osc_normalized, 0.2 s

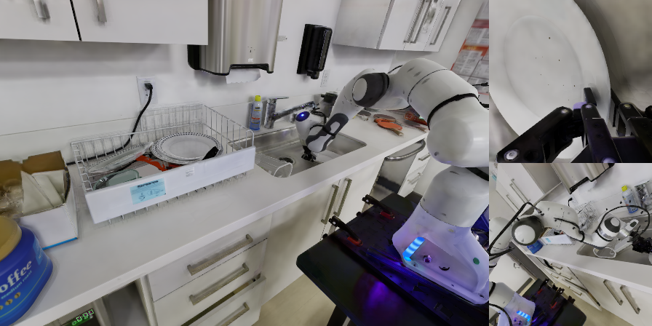R 652 -397 618, 1 -54 -84, 1 84 -54, 17. Camera -39 691 1252, 67 -55 -50, -60 -79 7

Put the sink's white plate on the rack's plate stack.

[0.001, -0.009, 0.114, -0.026, -0.003, 0.002, 1.00]
